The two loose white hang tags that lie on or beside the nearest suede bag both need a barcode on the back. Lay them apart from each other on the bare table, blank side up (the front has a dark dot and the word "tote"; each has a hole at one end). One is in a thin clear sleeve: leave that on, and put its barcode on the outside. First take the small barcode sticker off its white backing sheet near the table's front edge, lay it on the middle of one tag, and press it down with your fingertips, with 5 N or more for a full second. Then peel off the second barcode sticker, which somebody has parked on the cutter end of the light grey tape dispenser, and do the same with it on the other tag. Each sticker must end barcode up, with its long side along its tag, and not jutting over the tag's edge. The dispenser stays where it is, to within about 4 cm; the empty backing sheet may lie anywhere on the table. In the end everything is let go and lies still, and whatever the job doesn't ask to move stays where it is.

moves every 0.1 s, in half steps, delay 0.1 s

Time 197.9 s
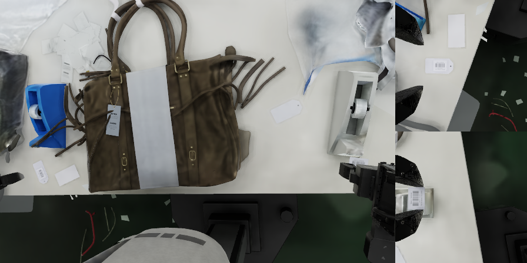C606 R547690218500600501400500508038e583562178 L300688195500600500409500458070e325587137

R438500460496478499500
R402498496500474502500
R387500521500474502500
R392508553501472502500
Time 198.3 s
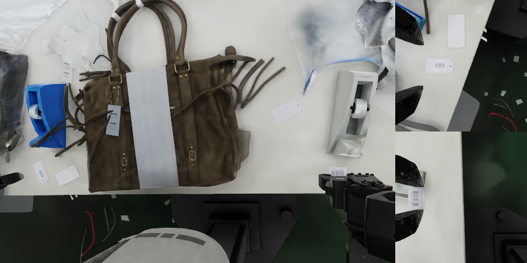C606 R533691213501600499400501493038e583568182 L300688195500600500409500458070e325587137

R404514577501472502500
R431518602503474503500
R447522614503476503500
R460524620504478499500
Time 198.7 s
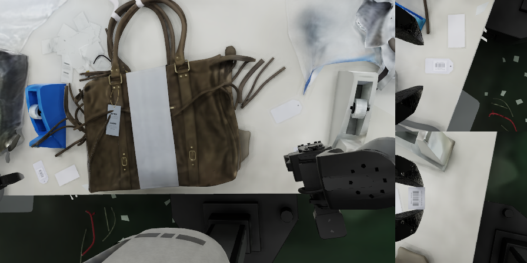C606 R516695228500600498404499472038e578590198 L300688195500600500409500458070e325587137

R456524619502476500500e436586575
R468538595502482500500e438574557
R476554572504490501500
R489550528500492500500
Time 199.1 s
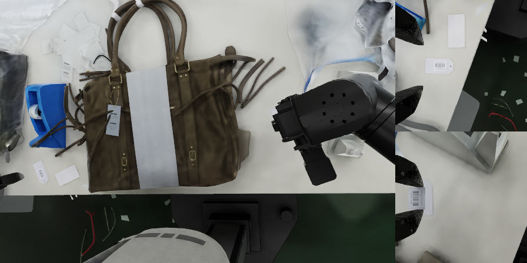C606 R509702249500600500410500457038e567605211 L300688195500600500409500458070e325587137

R496536509
R502518500
R501506496
hold
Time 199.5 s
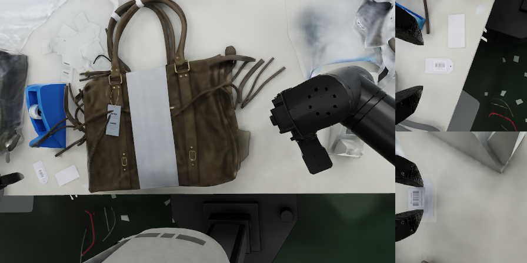C606 R508708251500600500411500455038e563609213 L300688195500600500409500458070e325587137

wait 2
R500508500
R500516500500498500500
R502516500
R502514499
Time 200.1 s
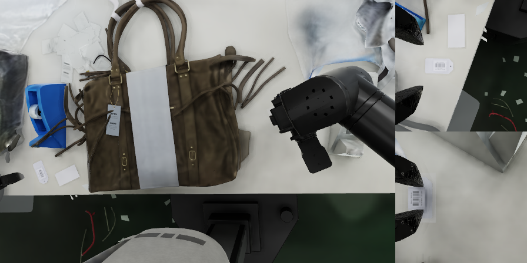C606 R507710251500600500411500454038e563610213 L300688195500600500409500458070e325587137

R502510499
R500508498
R500506500500500500514
R500504500500500500510
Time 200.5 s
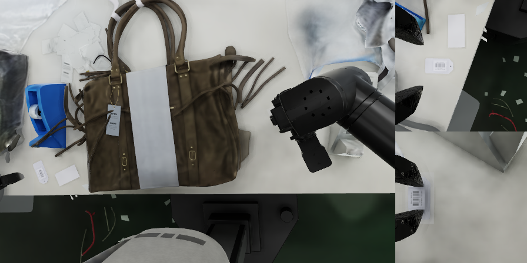C606 R508712251500600500411500454040e562611213 L300688195500600500409500458070e325587137

R502502500500500500507
hold
hold
hold
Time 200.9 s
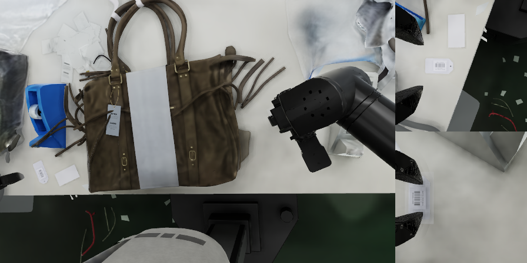C606 R508712251499600500411500454048e562611213 L300688195500600500409500458070e325587137

R502492500
R500486500
R497488503500500500474
R493492511500500500474
R496498509500500500473
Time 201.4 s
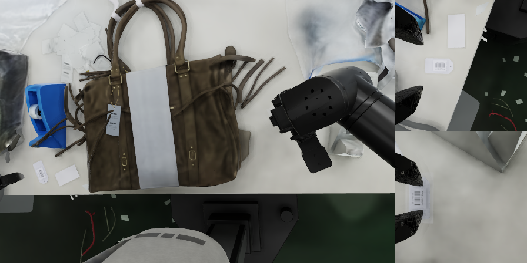C606 R508711251500600499411500454035e562610214 L300688195500600500409500458070e325587137

R497502505502500500485
R500502502502500500492
R498502500
R500504500
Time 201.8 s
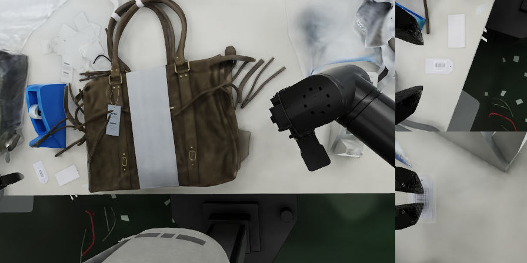C606 R507711252500600500411500454015e562611214 L300688195500600500409500458070e325587137

hold
R500504500
hold
R498504500
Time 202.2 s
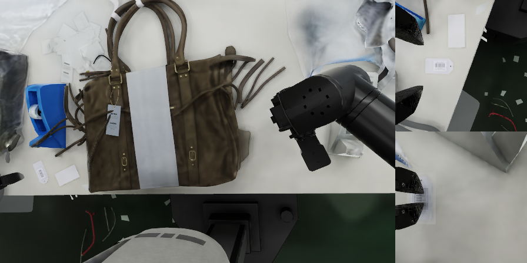C606 R507712252500600500411500454014e562611214 L300688195500600500409500458070e325587137

R498504500
hold
hold
hold
hold
hold
hold
hold
hold
hold
hold
hold
hold
hold
hold
hold
R498504500
R498504500
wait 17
R498490500
R498476500
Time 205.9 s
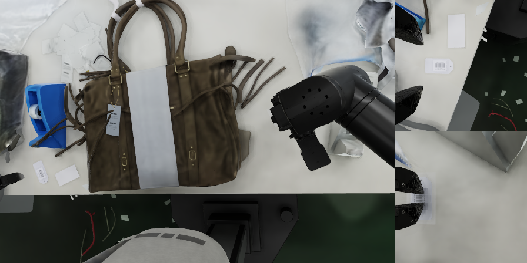C606 R507712252500600500411500454014e562611214 L300688195500600500409500458070e325587137

R498456500500498500515
R500442506500498500515
R500438508502500500527
R500438508502500500520
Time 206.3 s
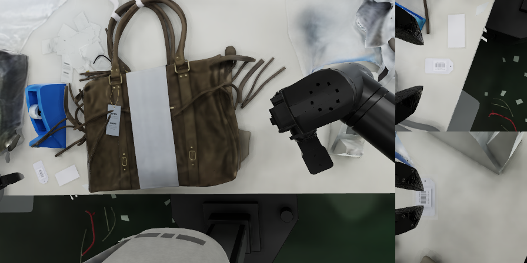C606 R507704251500600499411500454028e563608214 L300688195500600500409500458070e325587137

R499438506502500500529
R498438508502500500520
R499448506502500500522
R499458506502498500514
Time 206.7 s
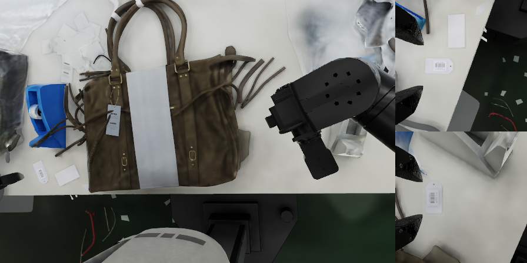C606 R507692251500600499411499455059e566603214 L300688195500600500409500458070e325587137

R499476504502498500508
R500492502
R500498502
hold
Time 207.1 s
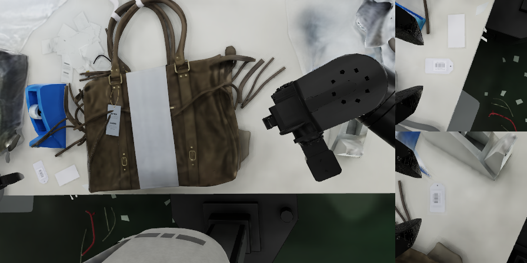C606 R507688251500600500411500454069e567601215 L300688195500600500409500458070e325587137

hold
hold
hold
hold
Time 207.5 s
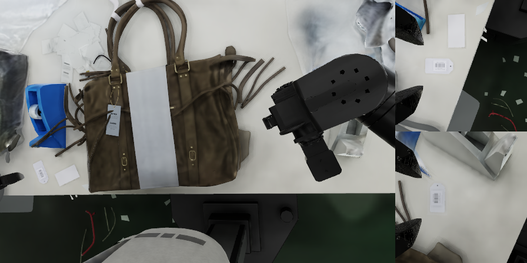C606 R507688251500600500411500454069e567601215 L300688195500600500409500458070e325587137

hold
hold
hold
hold
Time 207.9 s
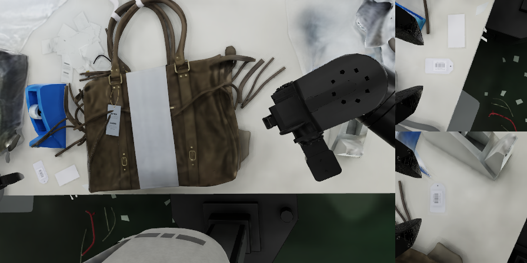C606 R507688252500600500411500454069e567601215 L300688195500600500409500458070e325587137

hold
hold
hold
hold
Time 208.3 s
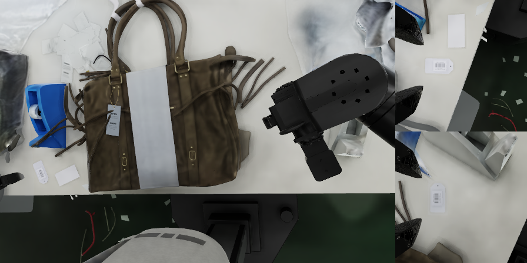C606 R507688252500600500411500454069e567601215 L300688195500600500409500458070e325587137

done
